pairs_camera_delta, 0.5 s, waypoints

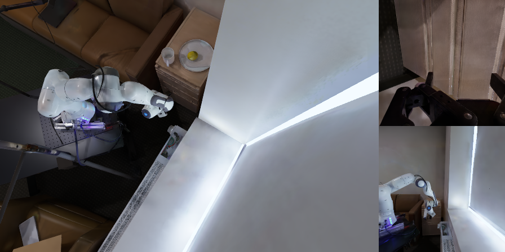R -152 -221 1658, 37 -43 82, 37 -75 -56, 89. Camera 1452, 0 -22 -98

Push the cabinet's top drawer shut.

done
